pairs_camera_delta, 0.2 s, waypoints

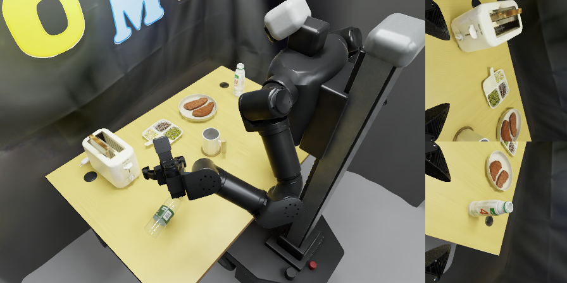R 389 -402 1537, -79 20 58, 31 -69 65, 92. L -188 78 1102, -32 -17 93, 92 -29 26, 92. Camera 1110, 1 -67 -74

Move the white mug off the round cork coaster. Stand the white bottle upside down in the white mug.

R: position x=-5 y=+2 z=+5 rotation rx=+0.5 ry=-0.4 rz=+0.2 | L: position x=+2 y=-5 z=+4 rotation rx=-0.1 ry=+0.3 rz=+0.9
